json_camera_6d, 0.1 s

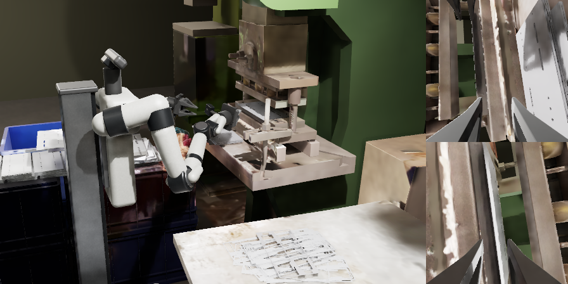R 107 -120 2081, 58 -22 79, 20 -90 -39, 24. L -84 -142 2226, 93 29 -23, -19 91 37, 29. Camera 915, 0 -94 -34
{"right": {"position": [0.107, -0.120, 2.081], "rotation": [-0.792, -0.381, 0.477, 0.196, -0.898, -0.393], "gripper": 0.024}, "left": {"position": [-0.084, -0.142, 2.226], "rotation": [-0.323, 0.299, -0.898, -0.194, 0.908, 0.372], "gripper": 0.029}}

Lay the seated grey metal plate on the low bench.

{"right": {"position": [0.115, -0.126, 2.098], "rotation": [-0.702, -0.365, 0.612, 0.122, -0.908, -0.401], "gripper": 0.024}, "left": {"position": [-0.084, -0.141, 2.225], "rotation": [-0.332, 0.296, -0.896, -0.202, 0.905, 0.374], "gripper": 0.030}}
